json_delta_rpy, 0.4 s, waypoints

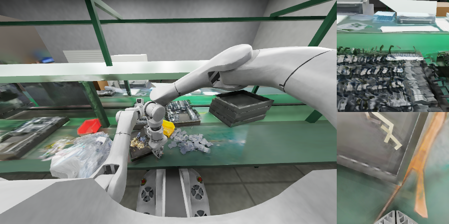R 129 81 10, -1 0 -100, 69 -73 0, 0. L 514 206 121, 90 -3 -44, -3 -100 2, 119. Base. Camera -234 24 570, 84 -1 -54, -3 -100 -2

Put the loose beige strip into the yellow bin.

{"right": {"position": {"x": -2.2, "y": -1.6, "z": 26.7}, "rotation": {"roll": -0.2, "pitch": 0.3, "yaw": -0.1}}, "left": {"position": {"x": 0.1, "y": 0.0, "z": 0.0}}, "base": {"forward": 0.0, "left": -0.1, "turn_left": 0.0}}
